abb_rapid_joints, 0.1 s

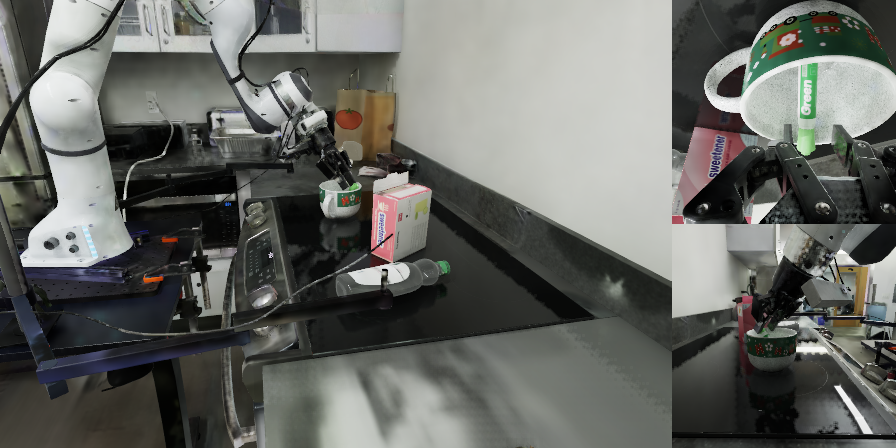R joints 20 23 -2 -121 -70 146 117, 622 123 100, 47 -40 -79, 65 76 0, 38. Camera 371 -952 423, 18 91 -38, 98 -20 0
MoveAbsJ [19.5,23.2,-1.9,-120.9,-69.7,146.1,117.4], vmax, fine, tool0;
g_MoveTo 37.8;

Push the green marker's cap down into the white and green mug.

MoveAbsJ [19.6,22.6,-1.8,-121.5,-69.5,146.0,117.3], vmax, fine, tool0;
